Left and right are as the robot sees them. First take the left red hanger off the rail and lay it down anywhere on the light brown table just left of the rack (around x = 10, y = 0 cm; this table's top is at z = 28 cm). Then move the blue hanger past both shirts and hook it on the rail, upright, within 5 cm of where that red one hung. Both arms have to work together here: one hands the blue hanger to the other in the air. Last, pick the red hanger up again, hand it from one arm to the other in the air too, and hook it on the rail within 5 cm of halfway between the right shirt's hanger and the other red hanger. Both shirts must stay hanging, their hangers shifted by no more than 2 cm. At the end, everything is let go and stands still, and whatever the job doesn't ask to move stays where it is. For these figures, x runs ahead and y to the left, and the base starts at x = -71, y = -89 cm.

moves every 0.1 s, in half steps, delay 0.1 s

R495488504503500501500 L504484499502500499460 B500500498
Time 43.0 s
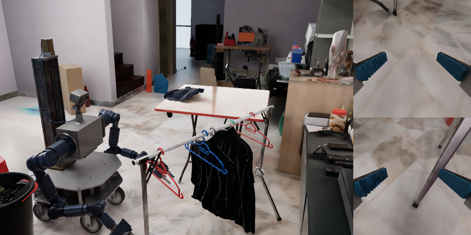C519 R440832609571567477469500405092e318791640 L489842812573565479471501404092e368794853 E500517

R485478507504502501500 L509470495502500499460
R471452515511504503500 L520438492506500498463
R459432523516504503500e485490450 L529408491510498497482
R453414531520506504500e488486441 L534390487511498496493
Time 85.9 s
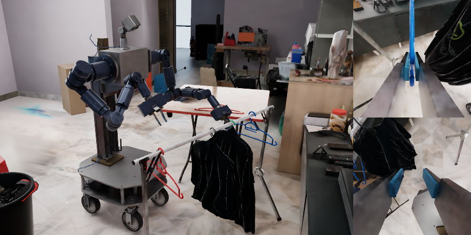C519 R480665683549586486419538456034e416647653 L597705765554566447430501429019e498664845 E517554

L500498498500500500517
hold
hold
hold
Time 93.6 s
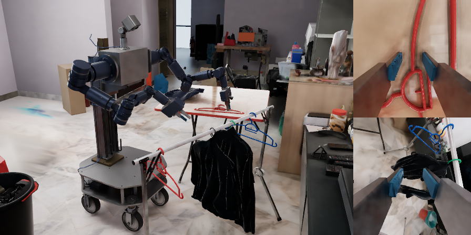C519 R518675726576564507557439445034e432629657 L602697841522597491460500408037e522642866 E517554

hold
L498502500500500500463
L500500500500500500463
L500500500500500500481
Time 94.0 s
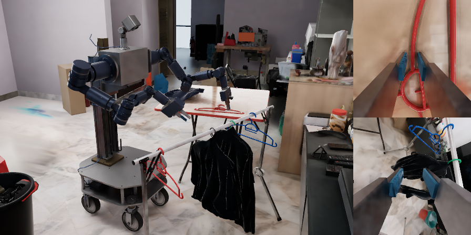C519 R518675726576564507557439445034e432629657 L602697841522597490460500408007e522642866 E517554

L500500500500500500493
L500500500500500500493
L500500500500500500493
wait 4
L500486498
L499472496
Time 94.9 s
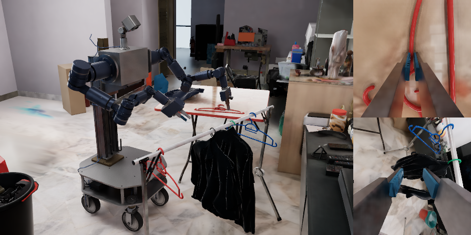C519 R518675726576564507557439445034e432629657 L602697841522597491460500408007e522642866 E517554

L497444488
L494420481
L484420455502492498493
L474430430503484495493
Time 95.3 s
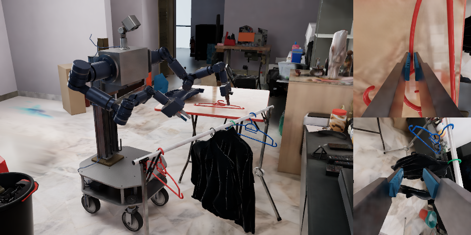C519 R518675726576564507557439445034e432629657 L600682836523597492464501407007e525640862 E517554

L463454408505478493493
L458472397506472490493
L455486391508470490494
L454490389508468490494
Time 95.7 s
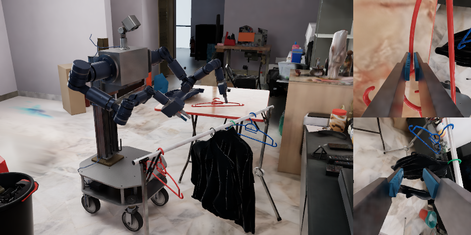C519 R518675726576564507557439445034e432629657 L592676815529596502484507402007e525642847 E517554

L453494390506468490494
L453496390506468490494
L451498392508468490494
L451496390508468490494
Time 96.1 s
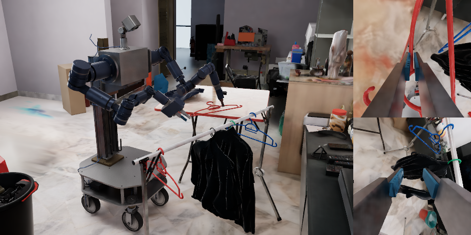C519 R518675726576564507557439445034e432629658 L582675792534593515511512401007e522643825 E517554

L449494391506468492494
L447492391506468492494
L447492401505470495494e457456391
L447490409503474497494e460448403
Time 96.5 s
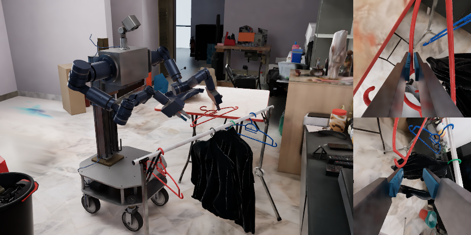C519 R518675726576564507557439445034e432629658 L571674771534590528535516408007e516636803 E517554

L453490429502480500494
L463490445502486502494
L476492465502490502494
L484494477500494500494
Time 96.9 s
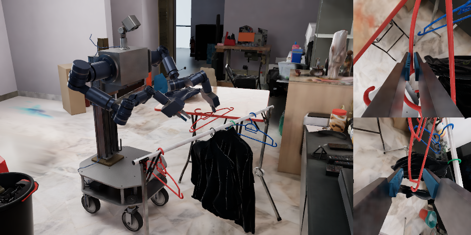C519 R518675726576564507557439445034e432629657 L563673758530589534547518413007e510628790 E517554

L493498489
L499498496
hold
hold
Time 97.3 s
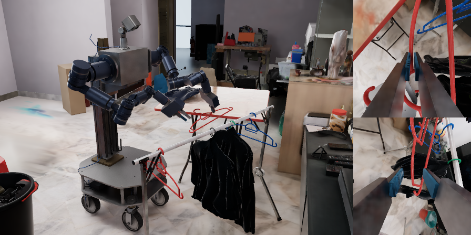C519 R518675726576564507557439445034e432629658 L562673757529589534548517414007e510626788 E517554

hold
R508506500
R516514500
R530526504
R542534505
R540532505
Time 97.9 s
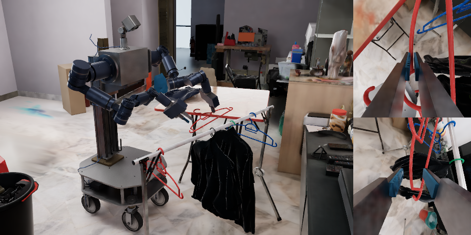C519 R525680726576564506556439444034e432629660 L562673757529589534548517414007e510626788 E517554

R536530504
R524522505
R515512505e509488510
R507504503e507486505
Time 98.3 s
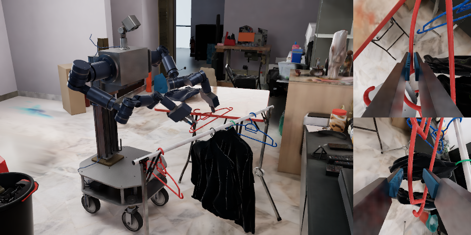C519 R530684727576565507557439445034e432629663 L562673757529589534548517414007e510626788 E517554

hold
hold
hold
R500500500500500500466
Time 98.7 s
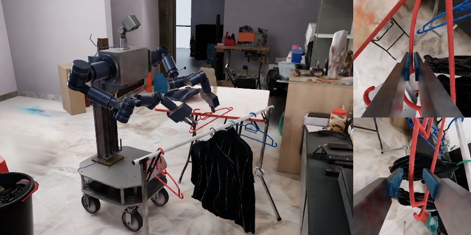C519 R530685727576565507557439445034e433628664 L562673757529589534548517414007e510626788 E517554

R500500500500500500466
R500500500500500500483
R500500500500500500493
R500500502500500500493
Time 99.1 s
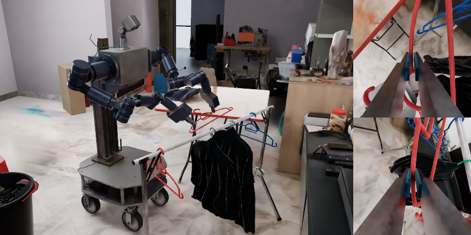C519 R530685727576565507557439445008e433628664 L562672757529589534548517414007e510626788 E517554

R500500500500500500493
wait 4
L500500500500500500524
L500500500500500500524
L500500500500500500512
hold
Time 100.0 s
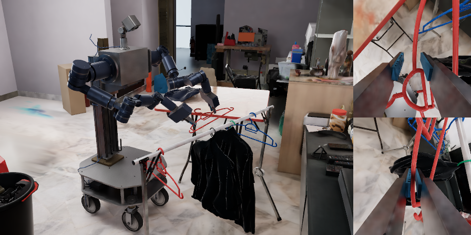C519 R530685727576565507557439445007e433628664 L562673757529589534548517414030e510626787 E517554

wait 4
L495488495
L492476492
L489462486
L485452481
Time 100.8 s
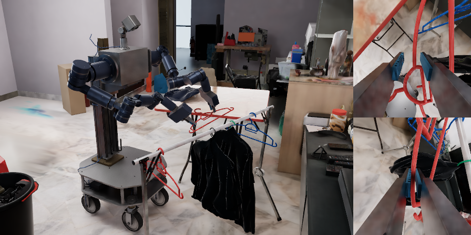C519 R530685727576565507557439445007e433628664 L561668756529589534548517414030e509624786 E517554

L488462484
L494476491e514480499
L497490497e515488505
hold
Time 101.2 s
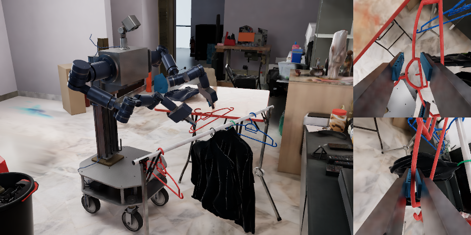C519 R530685727576565507557439445007e433628664 L558663753529589534548517414030e510620784 E517554

hold
hold
R485502499503504503494 L510492506500506498500
R472504496506506507494 L519484512499510496500
R440512487514512515494 L538472524496518491500
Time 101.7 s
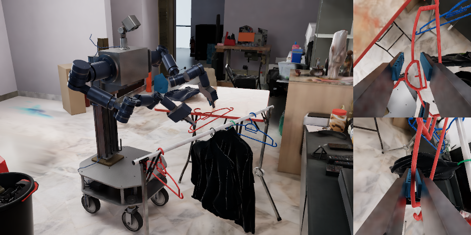C519 R527685727575566507557441443007e432630662 L560661754532589532544516412030e513621787 E517554

R410520482519518522494 L553460533493528487500
R395520471526520517494 L551462534493526487500
R387516464533522509494 L544468529495520489500e538514549
R387512456537524502494 L529478520496514493500e528506535
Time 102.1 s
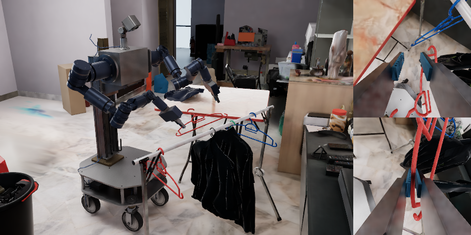C519 R509688723568573510555459427007e425636654 L570653760543587522530509405030e518625794 E517554

R389510453540524497494 L517486513499508496500
R390510449540524495494e350584435 L508496506
R390510447541526493494e328574446
R396510446542530495494
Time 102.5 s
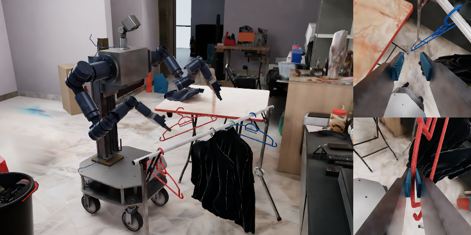C519 R483690712573565519537486408007e395652638 L573651762547586519525507404030e521626799 E517554

R403510442542530497494
R421510442541530501494
R433512439538530506494
R459508437537532508494
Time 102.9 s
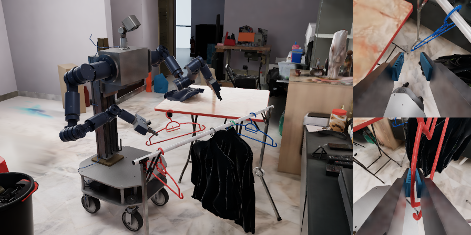C519 R468692701578559521517513402007e367657630 L573651762547586519525507404030e521626798 E517554

R479506435537532510494e422482489
R504498429537528510494
R522494425537526510494
R544486422532524507494
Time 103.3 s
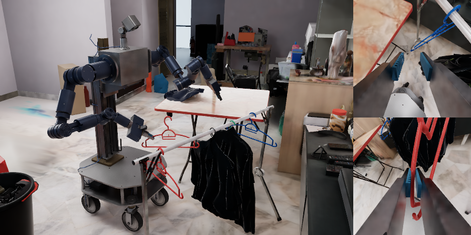C519 R466691685578559521491544411007e352652625 L573651762547586519525508403030e521626798 E517554

R554482424530522505494
R560478429529520502494e517484478
R563478432527518502494e520486481
R553482443523514503494
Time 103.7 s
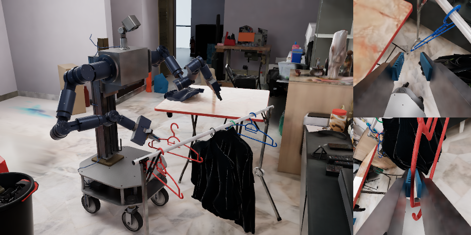C519 R476688672579557521478560423007e354648620 L573651762547586519525508403030e521626798 E517554

R545482453519512502494
R529488467513508501494
R518492481506504501494
R508496490
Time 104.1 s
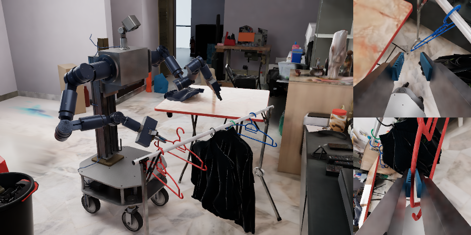C519 R485686663580556522472568433007e359646617 L573651762547586519525508403030e521626798 E517554

R503498497
hold
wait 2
R508502492
R517504484
